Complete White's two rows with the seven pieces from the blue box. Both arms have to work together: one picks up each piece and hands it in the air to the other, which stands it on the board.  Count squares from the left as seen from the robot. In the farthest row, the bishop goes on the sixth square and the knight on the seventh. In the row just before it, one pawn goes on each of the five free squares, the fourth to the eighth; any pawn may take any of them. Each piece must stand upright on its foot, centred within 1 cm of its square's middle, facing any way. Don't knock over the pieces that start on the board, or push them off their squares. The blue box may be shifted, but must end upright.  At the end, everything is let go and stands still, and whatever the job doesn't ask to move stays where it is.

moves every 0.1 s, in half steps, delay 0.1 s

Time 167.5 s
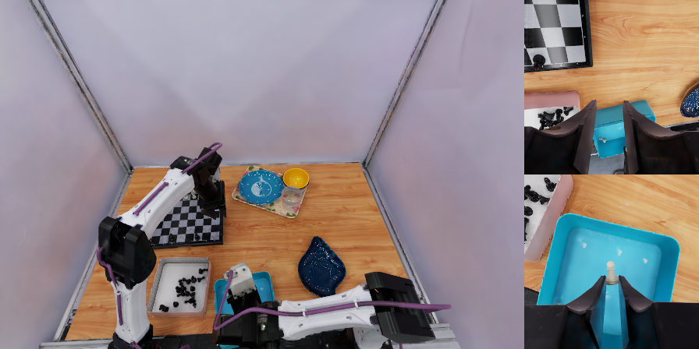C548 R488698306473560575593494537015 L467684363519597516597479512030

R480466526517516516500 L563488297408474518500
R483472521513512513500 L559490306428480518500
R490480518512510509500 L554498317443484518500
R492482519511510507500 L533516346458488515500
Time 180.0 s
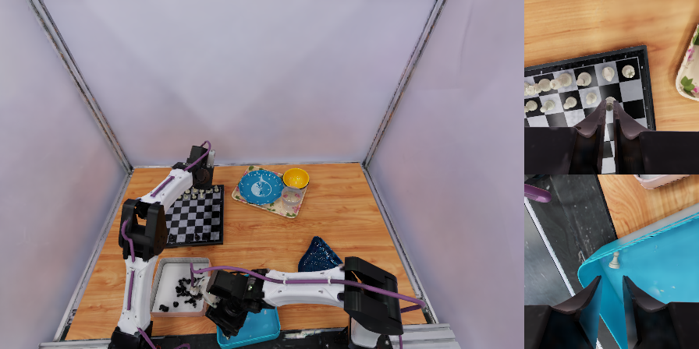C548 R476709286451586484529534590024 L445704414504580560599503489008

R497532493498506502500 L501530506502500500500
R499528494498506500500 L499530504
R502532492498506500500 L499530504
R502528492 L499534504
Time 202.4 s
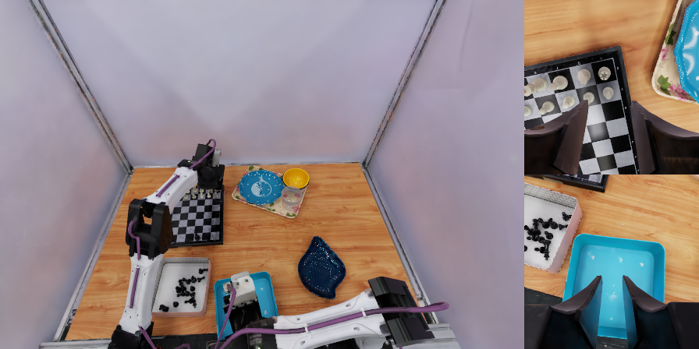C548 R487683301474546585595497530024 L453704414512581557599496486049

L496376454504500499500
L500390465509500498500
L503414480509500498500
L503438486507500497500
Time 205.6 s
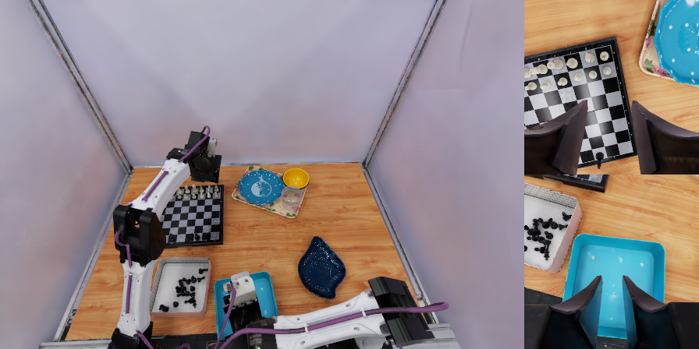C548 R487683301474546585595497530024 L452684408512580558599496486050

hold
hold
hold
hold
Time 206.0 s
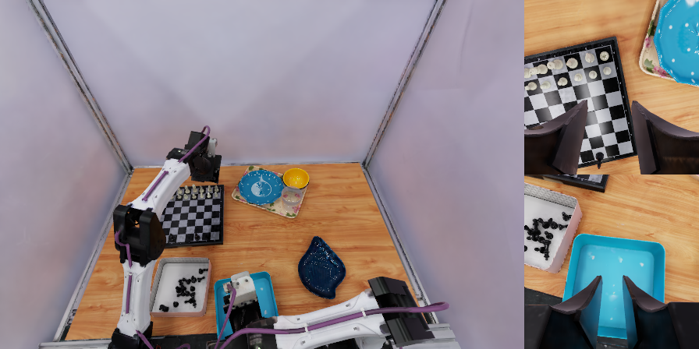C548 R487683301474546585595497530024 L452684408512580558599496486050

done
